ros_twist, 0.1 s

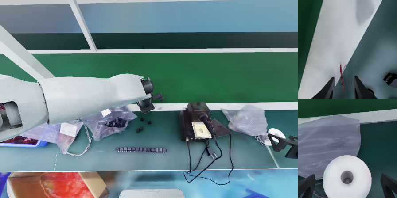R 430 -584 75, 81 -9 -57, -12 -99 -1, 89. L 598 41 22, 0 0 -100, -92 -40 0, 27. Camera 305 23 605, 54 0 -84, -1 -100 0

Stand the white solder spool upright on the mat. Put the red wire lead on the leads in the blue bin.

right_twist: {linear: {x: 0.024, y: -0.002, z: -0.042}, angular: {x: 0.00, y: 0.00, z: 0.00}}
right_gripper: {position: 0.089}
left_twist: {linear: {x: -0.002, y: -0.001, z: -0.018}, angular: {x: 0.00, y: 0.00, z: 0.00}}
left_gripper: {position: 0.027}
